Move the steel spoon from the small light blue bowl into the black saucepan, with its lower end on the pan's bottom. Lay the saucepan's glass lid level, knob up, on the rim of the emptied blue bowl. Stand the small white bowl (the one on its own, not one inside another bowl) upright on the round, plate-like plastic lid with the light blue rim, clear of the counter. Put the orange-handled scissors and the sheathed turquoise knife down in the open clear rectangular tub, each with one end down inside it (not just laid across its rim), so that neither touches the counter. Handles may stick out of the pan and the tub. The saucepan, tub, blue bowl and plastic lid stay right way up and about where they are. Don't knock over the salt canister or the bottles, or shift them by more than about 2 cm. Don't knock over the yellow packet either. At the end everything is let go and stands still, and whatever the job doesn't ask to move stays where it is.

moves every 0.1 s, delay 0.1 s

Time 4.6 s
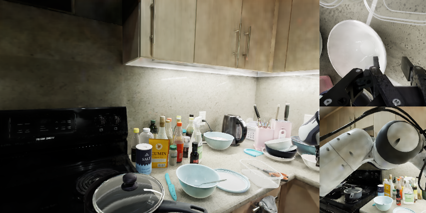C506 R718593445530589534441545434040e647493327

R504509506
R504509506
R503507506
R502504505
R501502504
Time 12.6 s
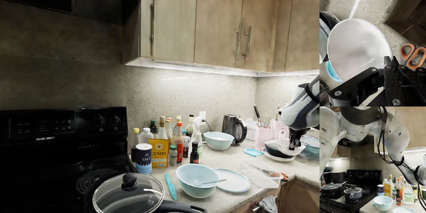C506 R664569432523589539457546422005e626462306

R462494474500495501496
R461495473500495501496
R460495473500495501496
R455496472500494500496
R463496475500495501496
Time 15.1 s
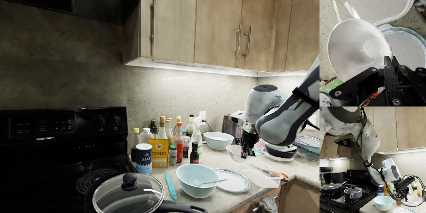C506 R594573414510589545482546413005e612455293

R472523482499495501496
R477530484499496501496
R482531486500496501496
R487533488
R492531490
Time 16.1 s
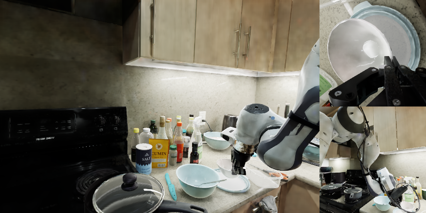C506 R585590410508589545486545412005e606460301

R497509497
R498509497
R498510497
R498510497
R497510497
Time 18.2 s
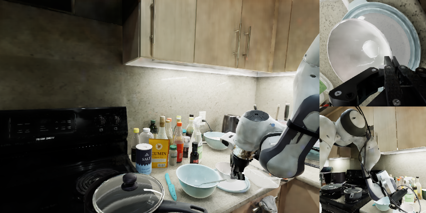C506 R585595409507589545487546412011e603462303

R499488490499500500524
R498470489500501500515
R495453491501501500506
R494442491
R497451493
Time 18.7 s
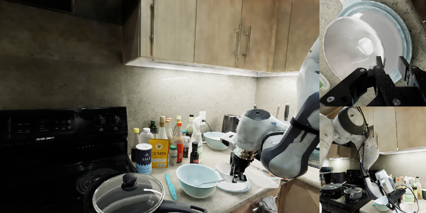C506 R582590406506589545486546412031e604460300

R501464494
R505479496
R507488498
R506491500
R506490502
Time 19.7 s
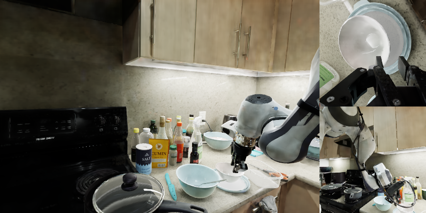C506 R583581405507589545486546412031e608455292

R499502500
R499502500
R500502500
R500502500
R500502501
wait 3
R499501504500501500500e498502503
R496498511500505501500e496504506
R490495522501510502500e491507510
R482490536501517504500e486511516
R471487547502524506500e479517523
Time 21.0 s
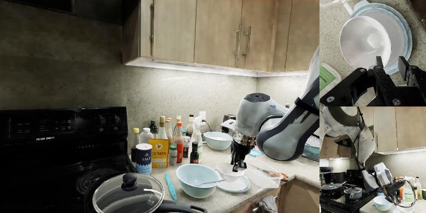C506 R581579409509589544476545414031e607456294

R459485553502529508500e474522528
R447486554501533510500e469527532
R436487552500536512500e465532534
R426488546498537514500e462537535
R418490538497538516500e461540534
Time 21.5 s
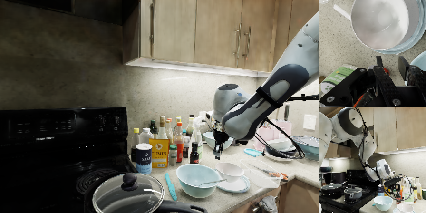C506 R562572423512592537438536431031e599463301

R413491529495537517500e461543533
R411493520493536517500e463544531
R411493511491534516500e464545528
R415494504490531514500e467545525
R422494499490527513500e470542522
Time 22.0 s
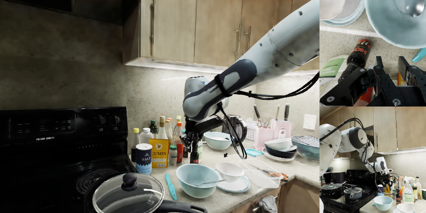C506 R534569424504597523411514456031e590473308

R433495497491523510500e474539518
R447496498493518508500e478533515
R464497501496513505500e484527512
R479498505498509502500e488520508
R489499507500507500500
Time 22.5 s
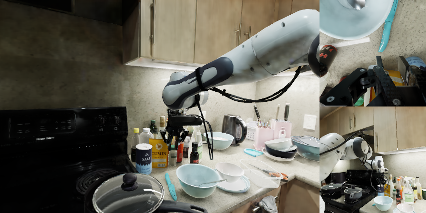C506 R515567420495599513404499473031e584481313

R494499507500505499500
R496499507501504498500
R497499507501504498500
R498499506501504498500
R498499506502503498500
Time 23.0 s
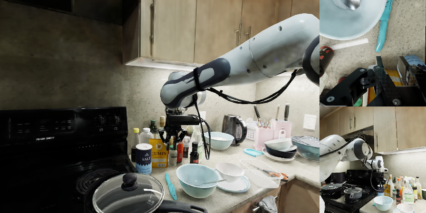C506 R514567421495599512403498475031e583483314

R499500505502502498500
R500500503
R502500502
R503499501
R504499501
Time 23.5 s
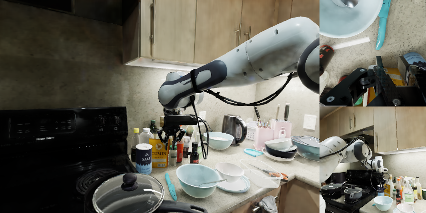C506 R513567422497599513403500477031e581485314

R503499500
R503499500
R502499499
hold
hold
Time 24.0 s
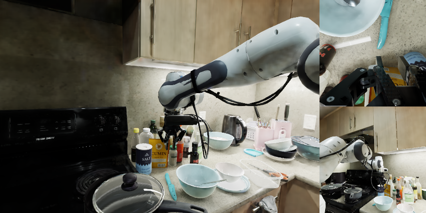C506 R514567423497599514403501477031e581485314

hold
R500499498
R499514500499500501515
R498529502499499501515
R496543504499499501512
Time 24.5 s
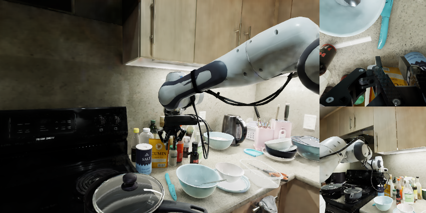C506 R514569422498599513403501477042e581486314

R495539506
R493543509
R492543511501498502500
R491538511502498503500
R491539512502498503500
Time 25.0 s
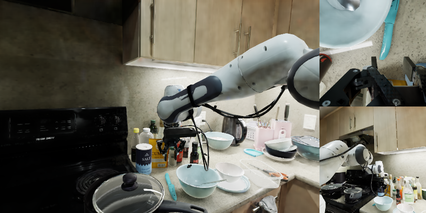C506 R514584422500599512403502477046e579491317

R490540513502498503500
R491539513502498503500
R491537513502498503500
R492527512502498503500
R493522512501498503500
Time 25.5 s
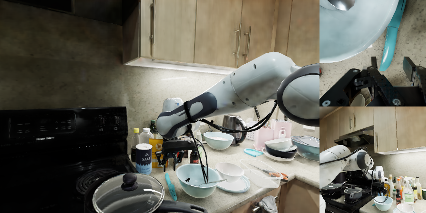C506 R513598424500599512403503476046e577498319

R493519511501499503500
R493515511501499503500
R494515510501499503500
R494514510502499504500
R494514510502499504500
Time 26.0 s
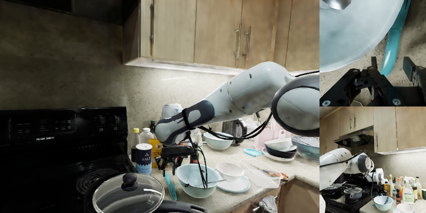C506 R513602424500599512403503476046e577502321

R494513509501499504500
R494513508501499503500
R494513509501499503500
R494511509501499503500
R494509509501499504500
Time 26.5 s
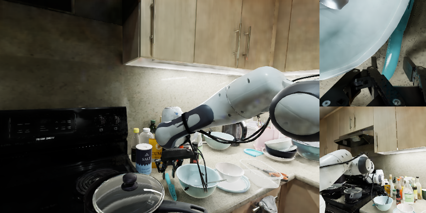C506 R513606425500599512403503476046e576504321

R495506508501499504500
R495505508501499504500
R495504508501499504500
R494504507501499503500
R495504506501499503500
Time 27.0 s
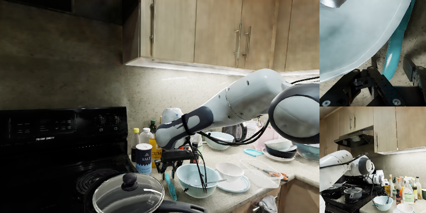C506 R512606426499599513403502476046e576505322

R496503504
R498502502
hold
hold
hold
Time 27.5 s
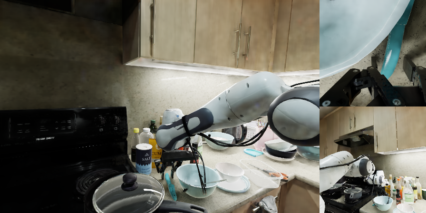C506 R511607427497599514403500475046e577507322

hold
R499501499500500500460
R500500499500500500460
R500501499500500500460
R502502499500500499467
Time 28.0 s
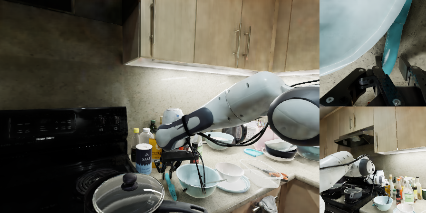C506 R511607427496599514403499475024e577507322

R503502498500500499476
R503502498500500499477
R503502498500500499477
R503502498500500499477
R503502498
R503502498
R503502498
R503502498
R503502498
R503501498
R503500498
R503500498
R501490498501501499490
R499481497503502500490
R496472496503502500490
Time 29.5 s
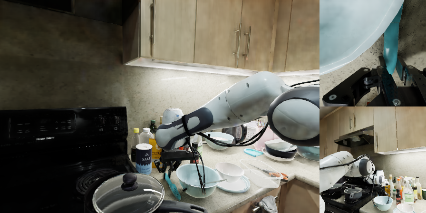C506 R511606427496599515403500475023e577505322

R493464495503503500490
R490456494502503501490
R488452494502504501490
R489452493501504500490
R490453492500504499490
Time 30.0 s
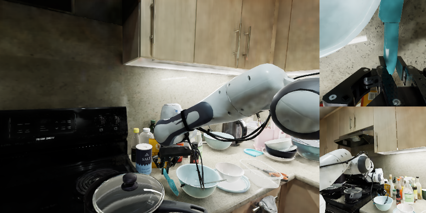C506 R507598427495598518403499474023e576502320

R490453491500505499490
R489451492501505499490
R491459494501504499490
R495469496500504499490
R498478498500504499490
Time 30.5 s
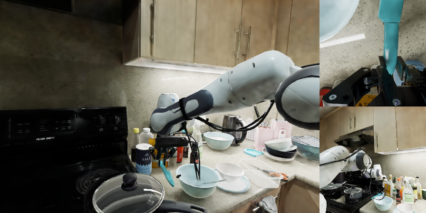C506 R503588424495598518403499476023e575498318

R500483500500504499490
R500484500500503499490
R499484500500503499490
R499485500
R499488500
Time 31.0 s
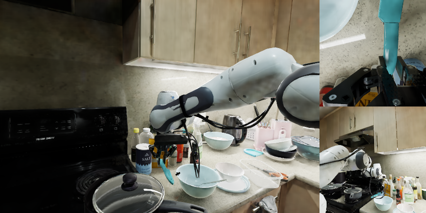C506 R503585424495598518402499478023e575497317

R500493500
R500498500
hold
R500502500
R500502500
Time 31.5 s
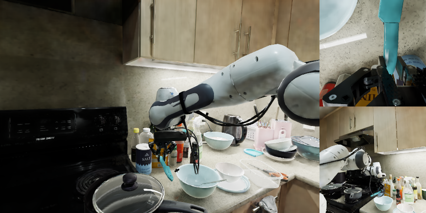C506 R503583424496598518402500479023e576495317

R500502500
R500502500
R500502500
R500502500
R500502500
R500502500
R508488502
R517474504501500500490
R534459507503501500490
R549448509503502500490
R556451507503502500490
R557460504503501501490
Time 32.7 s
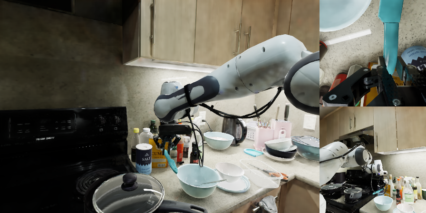C506 R515570429498598522401501483023e580488315

R555470502503499501490
R541482499503498500490
R540487499503498500490
R542489501504499500490
R547489503504499501490
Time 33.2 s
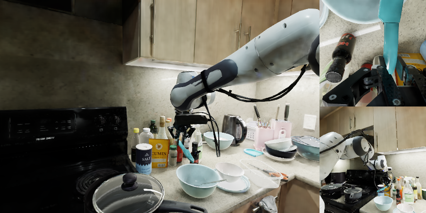C506 R529564431498597524401502485023e587478312

R540490503504499501490
R542490503504499501490
R544490503504499501490
R548490504504499500490
R552491505505499500490
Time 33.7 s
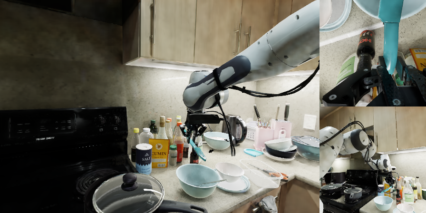C506 R546562435499596528401503487023e593472310

R553491506505499500490
R553492505505499501490
R540492502504499501490
R540493502504499501490
R541494503504499501490
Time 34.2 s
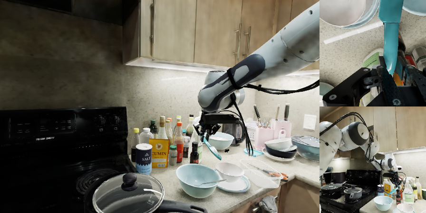C506 R561561438500595532401504489023e598468308

R546495505505499501490
R539495504504499501490
R541496504504499501490
R542497504504499501490
R546498506505499501490
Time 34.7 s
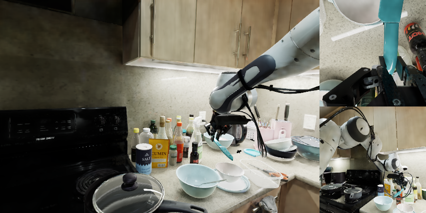C506 R575562440502594535401505491023e602466308

R538498504504499501490
R539499504504499502490
R540500504504500502490
R544501506505500502490
R536500504504500502490
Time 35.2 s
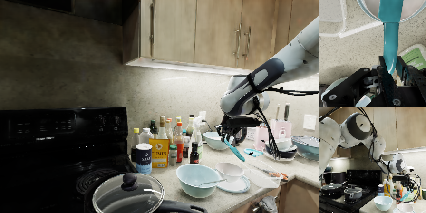C506 R592564444504592539400507493023e607466309

R537501504504500502490
R538502505505500503490
R543504507505500503490
R537504506504500502490
R538506507504500502490
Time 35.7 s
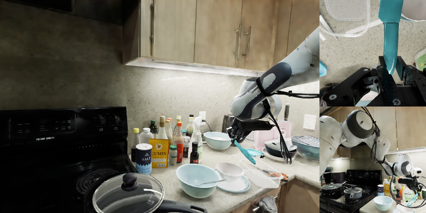C506 R605566445504591541400507495023e610466310

R538507509505500502490
R542510511506500502490
R533509510505499501490
R534511511505500501490
R535512512505500501490
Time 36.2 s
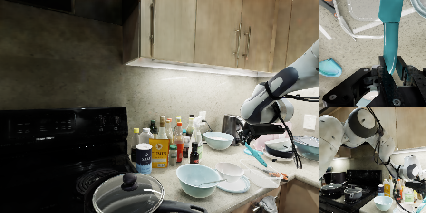C506 R619569447505590544400507497023e614467312

R529510511505500502490
R528515510505500502490
R526518510505500501490
R520523509504499501490
R515526508504499501490
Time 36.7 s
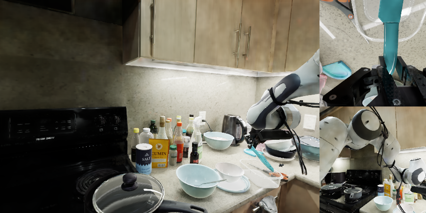C506 R629576449506588547400507498023e618470315

R509527507503499501490
R506525507503499501490
R505516507503499501490
R505513507503499501490
R505511508503500501490
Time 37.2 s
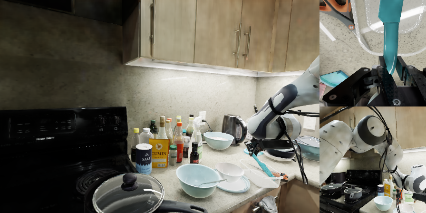C506 R630585449505588546400507498023e619474319

R506507508503500501490
R505507508503500501490
R505507509504500501490
R506507509504499501490
R506508509503499501490
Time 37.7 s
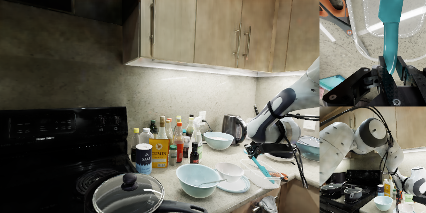C506 R629589449505588547400507498023e619476320

R507508508503500501490
R507507509503500500490
R506505509503500500490
R505502509503500500490
R505500509504500500490
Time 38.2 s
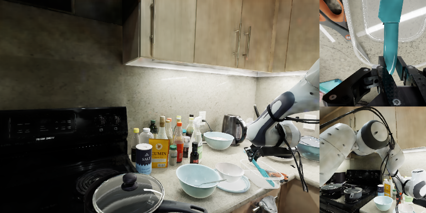C506 R630592448505589546400507498023e619477322

R505498509504500500490
R505497509503500501490
R505497508503500501490
R505498507
R504499505
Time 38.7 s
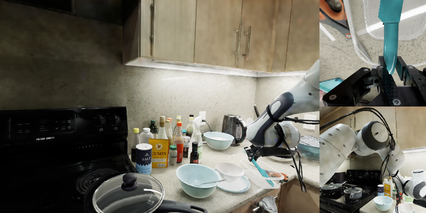C506 R631592450505587548400506498023e619478322

R502500503
hold
hold
hold
hold
